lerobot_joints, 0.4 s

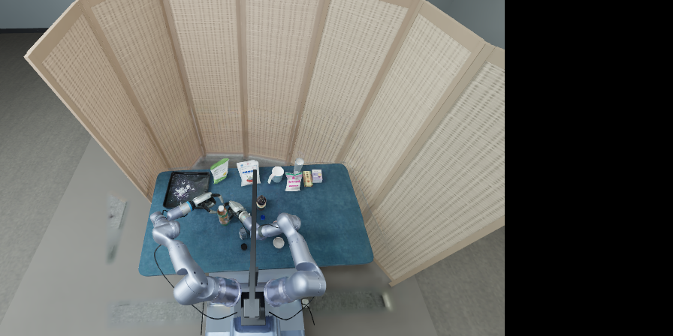R joints 91 -104 12 -73 -12 48 6, 418 165 116, -32 85 -43, 93 36 0, 52, tips -20 92 114, -43 139 132, -35 75 73, -49 70 65, -64 71 56. L joints -59 -85 45 -35 78 91 -99, 420 181 230, -46 -85 -28, 84 -51 19, 55, tips 11 88 124, 30 138 143, 37 66 97, 46 70 74, 63 69 66. Camera -108 -5 1397, 56 0 -83, -1 -100 -1
{"right_j1.pos": 90.6, "right_j2.pos": -103.8, "right_j3.pos": 11.8, "right_j4.pos": -72.9, "right_j5.pos": -12.3, "right_j6.pos": 48.3, "right_j7.pos": 6.2, "right_grip.pos": 52, "right_thumb_x.pos": -20.4, "right_thumb_y.pos": 92.2, "right_thumb_z.pos": 114.2, "right_index_x.pos": -43.2, "right_index_y.pos": 139.3, "right_index_z.pos": 131.9, "right_middle_x.pos": -34.7, "right_middle_y.pos": 75.0, "right_middle_z.pos": 73.2, "right_ring_x.pos": -49.1, "right_ring_y.pos": 70.1, "right_ring_z.pos": 64.8, "right_little_x.pos": -63.8, "right_little_y.pos": 71.5, "right_little_z.pos": 55.7, "left_j1.pos": -58.7, "left_j2.pos": -84.5, "left_j3.pos": 45.2, "left_j4.pos": -35.3, "left_j5.pos": 78.0, "left_j6.pos": 91.2, "left_j7.pos": -99.0, "left_grip.pos": 58, "left_thumb_x.pos": 11.3, "left_thumb_y.pos": 88.0, "left_thumb_z.pos": 123.7, "left_index_x.pos": 30.1, "left_index_y.pos": 137.7, "left_index_z.pos": 143.1, "left_middle_x.pos": 37.1, "left_middle_y.pos": 66.4, "left_middle_z.pos": 96.9, "left_ring_x.pos": 46.2, "left_ring_y.pos": 69.9, "left_ring_z.pos": 73.9, "left_little_x.pos": 62.8, "left_little_y.pos": 69.2, "left_little_z.pos": 66.3}

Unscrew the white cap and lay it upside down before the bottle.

{"right_j1.pos": 90.6, "right_j2.pos": -103.8, "right_j3.pos": 11.7, "right_j4.pos": -72.9, "right_j5.pos": -12.3, "right_j6.pos": 48.3, "right_j7.pos": 6.2, "right_grip.pos": 3, "right_thumb_x.pos": -20.4, "right_thumb_y.pos": 92.1, "right_thumb_z.pos": 114.3, "right_index_x.pos": -43.2, "right_index_y.pos": 139.3, "right_index_z.pos": 131.9, "right_middle_x.pos": -34.7, "right_middle_y.pos": 75.0, "right_middle_z.pos": 73.2, "right_ring_x.pos": -49.1, "right_ring_y.pos": 70.1, "right_ring_z.pos": 64.8, "right_little_x.pos": -63.8, "right_little_y.pos": 71.5, "right_little_z.pos": 55.7, "left_j1.pos": -54.5, "left_j2.pos": -88.8, "left_j3.pos": 44.5, "left_j4.pos": -28.1, "left_j5.pos": 77.2, "left_j6.pos": 87.4, "left_j7.pos": -112.3, "left_grip.pos": 54, "left_thumb_x.pos": 11.3, "left_thumb_y.pos": 88.0, "left_thumb_z.pos": 123.7, "left_index_x.pos": 30.1, "left_index_y.pos": 137.9, "left_index_z.pos": 143.1, "left_middle_x.pos": 37.1, "left_middle_y.pos": 66.4, "left_middle_z.pos": 96.9, "left_ring_x.pos": 46.2, "left_ring_y.pos": 69.9, "left_ring_z.pos": 73.9, "left_little_x.pos": 62.8, "left_little_y.pos": 69.2, "left_little_z.pos": 66.3}
